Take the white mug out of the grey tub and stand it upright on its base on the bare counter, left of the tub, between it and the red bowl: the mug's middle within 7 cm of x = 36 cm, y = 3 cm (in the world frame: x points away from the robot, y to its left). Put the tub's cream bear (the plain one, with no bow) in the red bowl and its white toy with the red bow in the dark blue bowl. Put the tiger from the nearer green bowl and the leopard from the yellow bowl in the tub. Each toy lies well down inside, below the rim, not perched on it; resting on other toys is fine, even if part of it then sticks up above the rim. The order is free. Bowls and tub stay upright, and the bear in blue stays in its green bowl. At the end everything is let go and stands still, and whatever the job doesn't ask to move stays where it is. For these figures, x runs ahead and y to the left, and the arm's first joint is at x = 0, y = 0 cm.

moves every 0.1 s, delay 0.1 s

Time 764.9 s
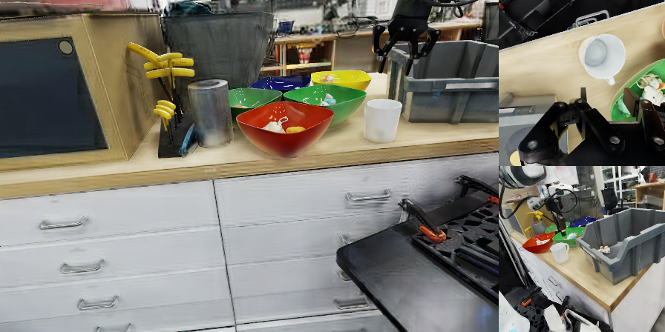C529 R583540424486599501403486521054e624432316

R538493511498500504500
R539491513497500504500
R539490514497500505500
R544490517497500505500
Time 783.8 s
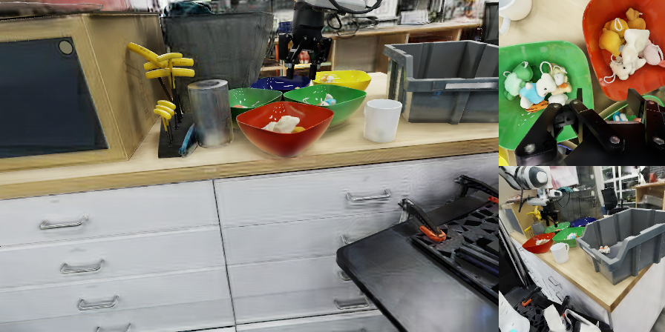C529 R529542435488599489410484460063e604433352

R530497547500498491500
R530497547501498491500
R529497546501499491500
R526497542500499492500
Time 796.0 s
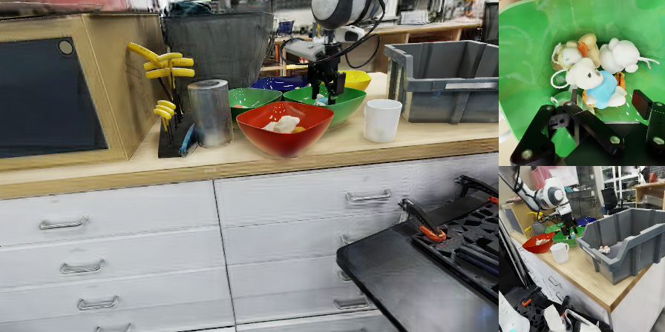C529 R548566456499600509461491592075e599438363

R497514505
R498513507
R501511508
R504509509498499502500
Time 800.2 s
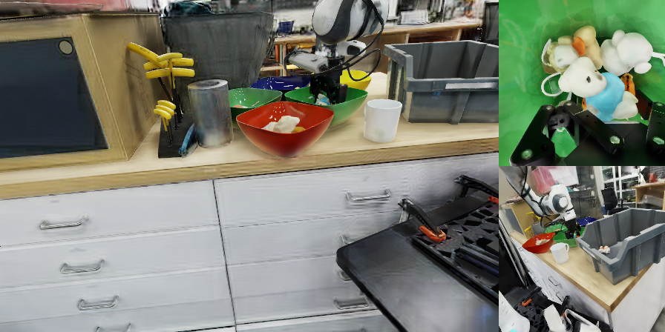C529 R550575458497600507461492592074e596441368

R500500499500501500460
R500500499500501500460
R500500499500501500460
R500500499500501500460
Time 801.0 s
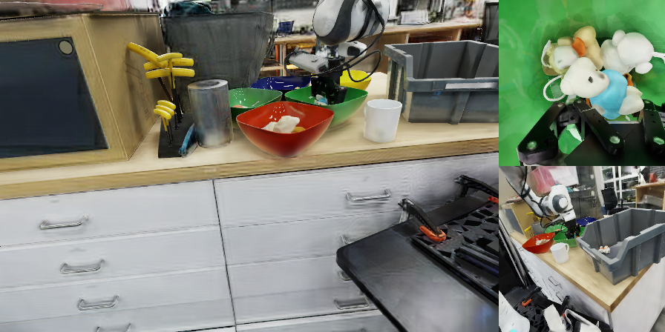C529 R550575458497600508462491592056e596441368

R500500499500500499460
R500500499500499499460
hold
hold
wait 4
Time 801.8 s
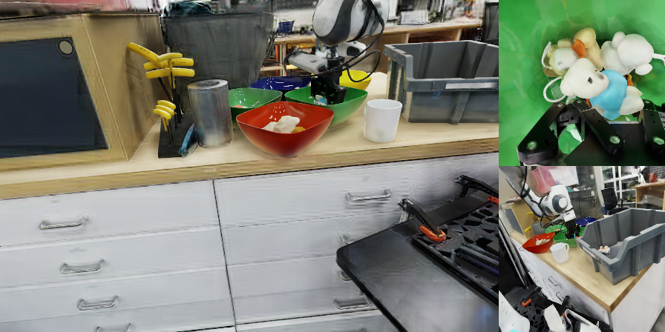C529 R550575458497600508462491592056e596441368

hold
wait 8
R502495501
R503490501
R504485502
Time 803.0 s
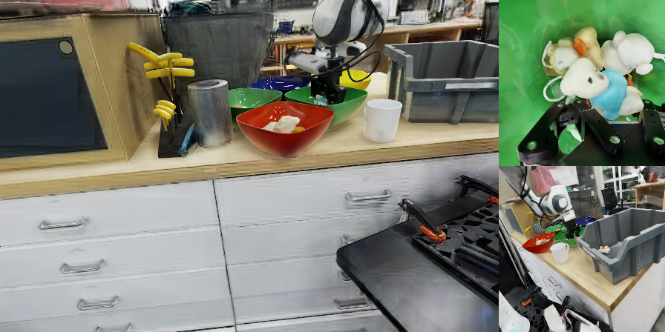C529 R550575458497600508461492592056e596441368

R504481504
R504476506
R505473508
R506470509
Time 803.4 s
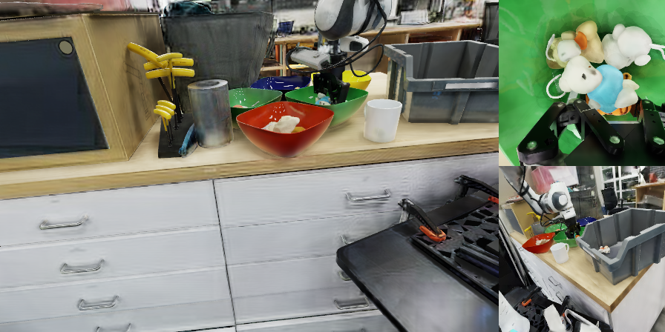C529 R553572458498600507462493592056e598440366

R506469511
R507464512
R507460512
R505468511
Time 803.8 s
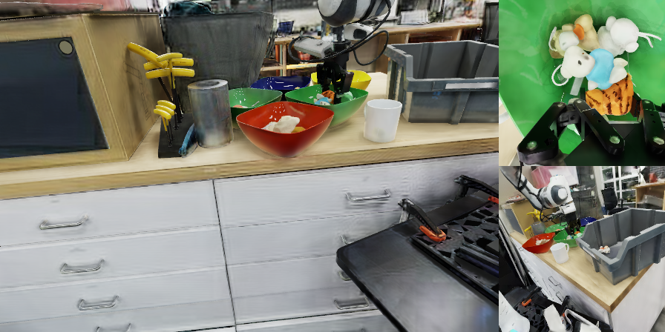C529 R555564459498600507464493593056e600438363

R503477509
R500487508501497501490
R499493507
R498495507
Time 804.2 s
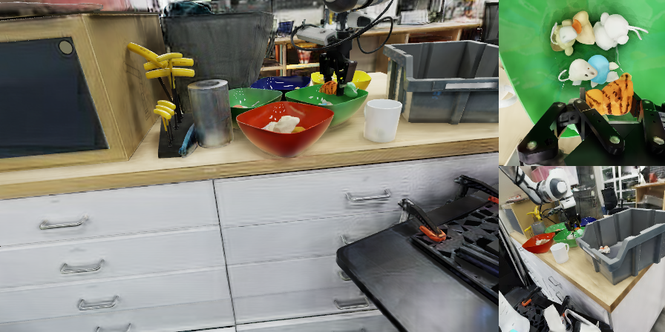C529 R556559460498600507464492593056e603436360

R498495507
R498495507
R497496505
R497498503
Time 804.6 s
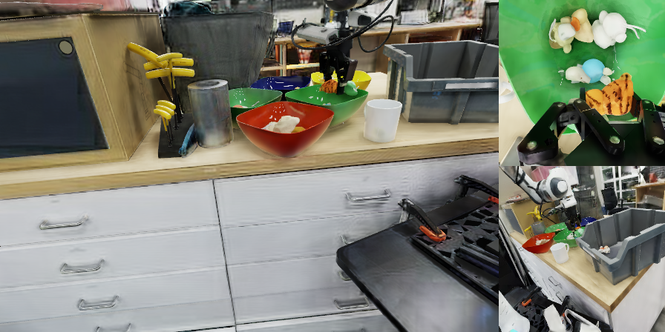C529 R557558461498600508462492592056e603436360

R497500501
R497501500
R498502499
R499502500
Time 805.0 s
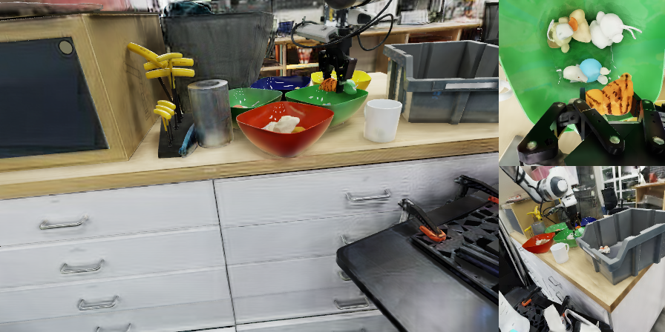C529 R556557461498600508461491592056e603436361

hold
hold
hold
hold
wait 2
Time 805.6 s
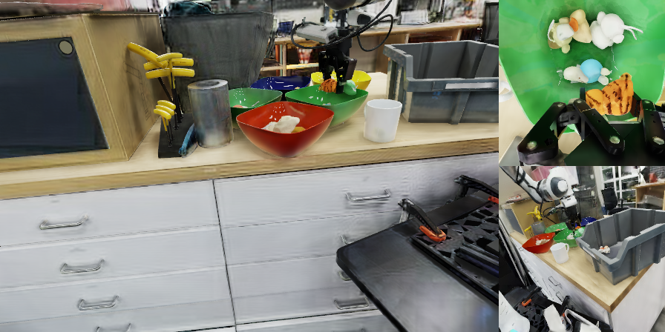C529 R556558461498600508461492592056e603436361

hold
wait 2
R494503495498508500490
R488506490496516500490
R483509486494523499490
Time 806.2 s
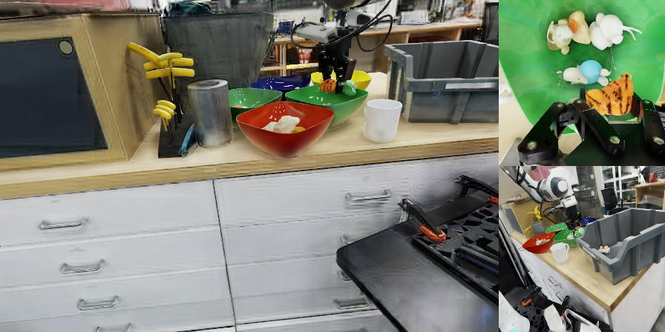C529 R556558461497600507464492593056e602437361

R478510484494526498490
R479512485494523498490
R482513488496520498490
R488511492497514499490
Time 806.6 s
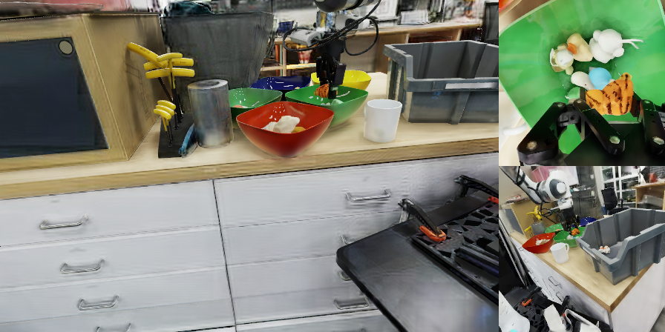C529 R551561457499600501484499599056e600438363

R493511495499510499490
R495510497499506499490
R496510497500505499490
R495510498501504499490
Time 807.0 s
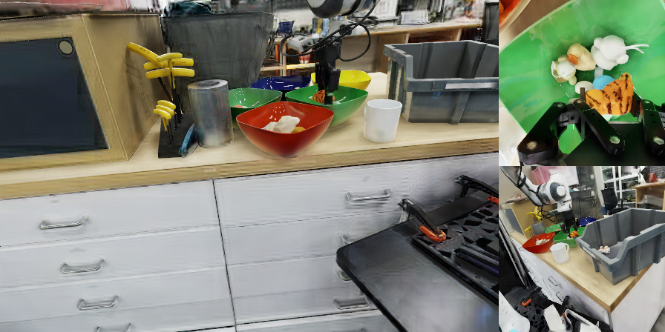C529 R549564455499600499491501600056e598439364

R495509498501503499490
R495509499501503500490
R495509499502503500490
R496509500502503500490
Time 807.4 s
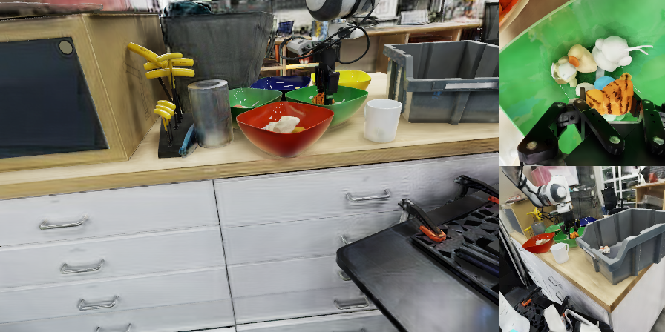C529 R549566455500600498491502600056e598439365

R496509499502503500521
R496508499501503500521
R497508499501503500521
R496507499502503500514
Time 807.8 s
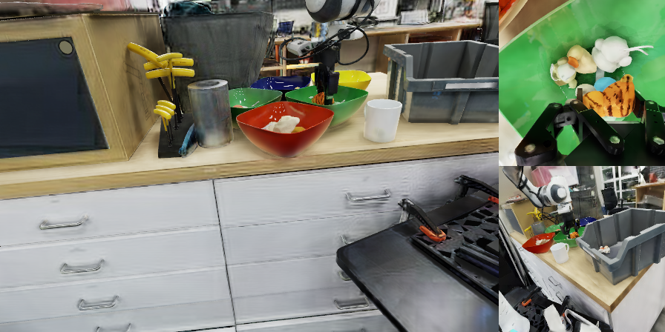C529 R549567455500600498492502600067e597440366

R496504500502503500505
R497502500
R499500499
hold
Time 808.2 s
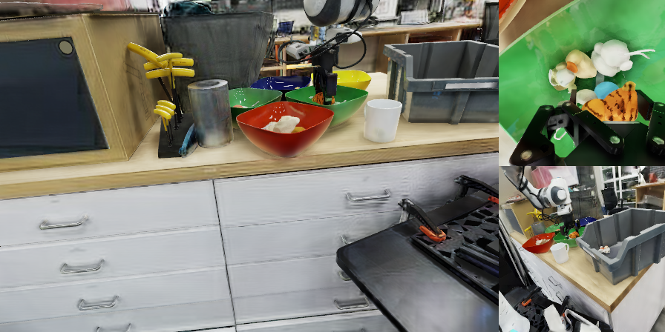C529 R548568455499600499494501600077e596440366

R503499499
R504499499
R503500499
R503499498
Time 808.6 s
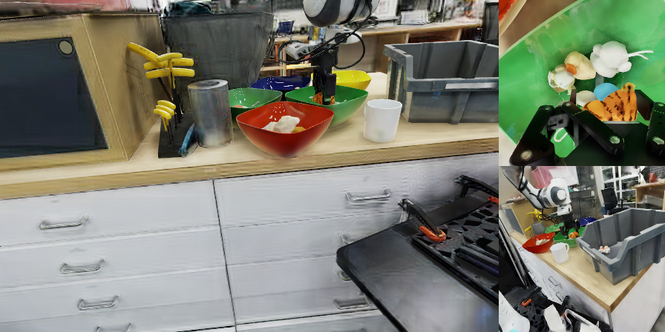C529 R548568455499600499495501600077e596440366

R502499498
R501498499
R501498499
R501498499
R501498499
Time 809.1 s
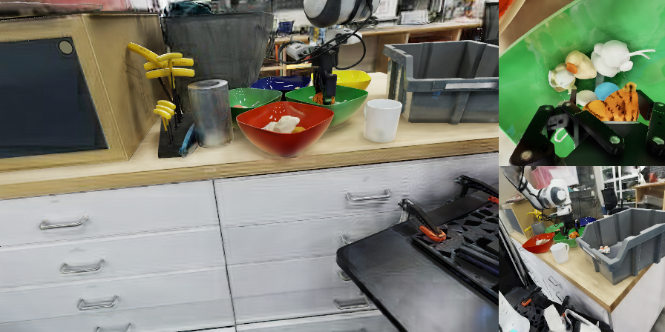C529 R548568455499600499495501600077e596440366

R501498499
hold
hold
hold
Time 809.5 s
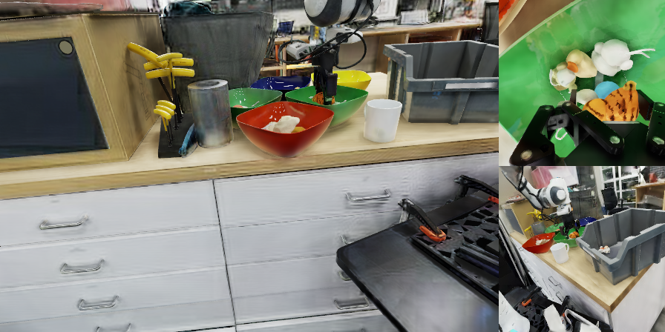C529 R548568455500600500494500600077e597440366

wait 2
R502494501
R505488501
R505488501
R505490499
R504494497499499499460
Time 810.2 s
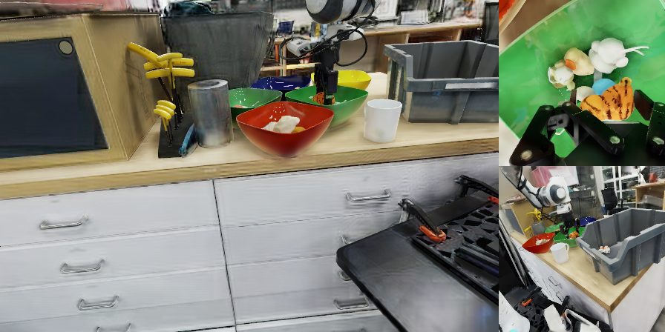C529 R549566456499600501495499600077e597439365

R504497496498499499460
R503499496498499499460
R503499497498500499460
R502499497498500499460
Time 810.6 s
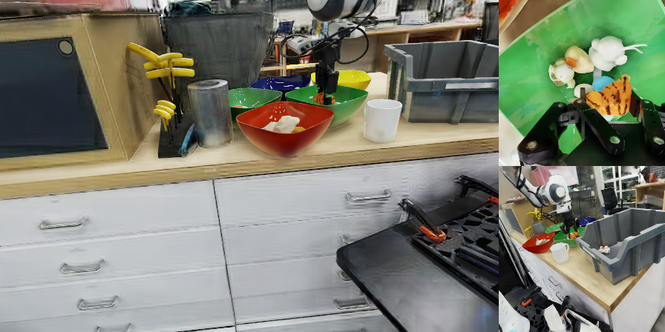C529 R549565455499600501494499600056e598439364

R501499499499500499460
R501499500499499500460
hold
hold
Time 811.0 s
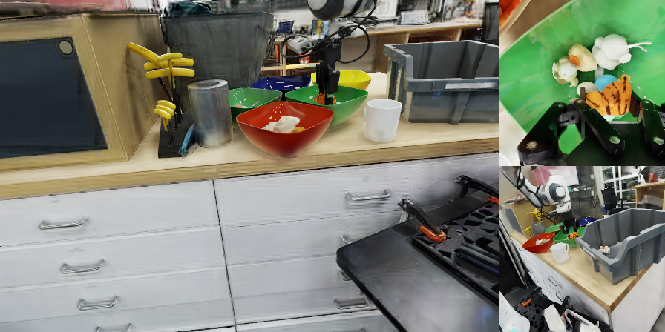C529 R550565454500600500494500600056e598438364

R499500502
R499500502
R499491502
R500482502
R500472503
R501464503
R503456503
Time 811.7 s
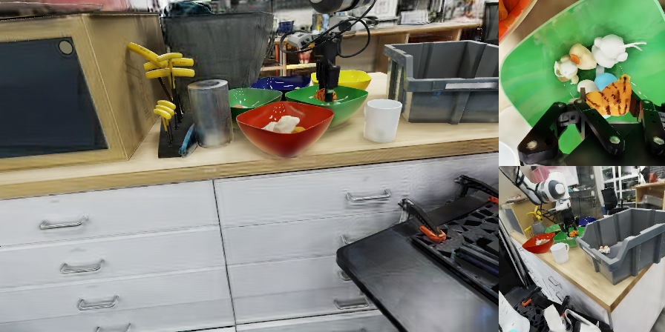C529 R550560454500600499494501600056e599438362

R505450503
R504463503
R503478503
R502493502
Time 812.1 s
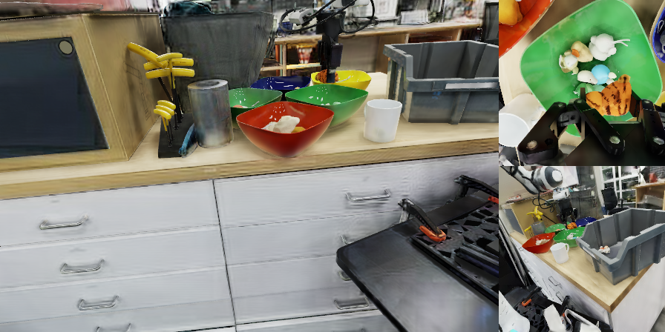C529 R550547455499600499494501600056e603435358

R501501502
R501504503
R500503503
R500503503
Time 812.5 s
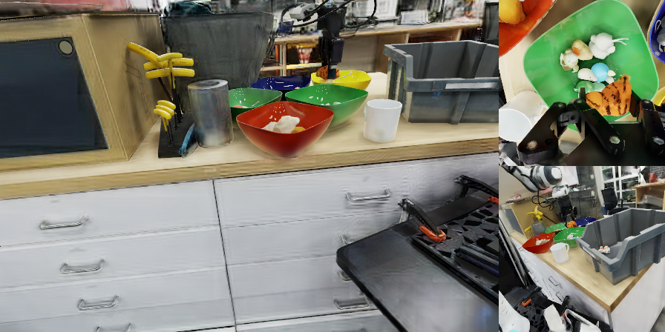C529 R551546455500600499494501600056e604435357

R499502503
R498501503
R498500503
R498500502
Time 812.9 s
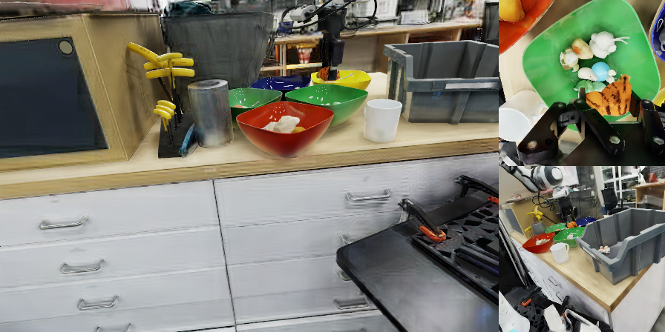C529 R551546455500600499493501600056e603435357

R498500502
hold
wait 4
R502477500
R506455499
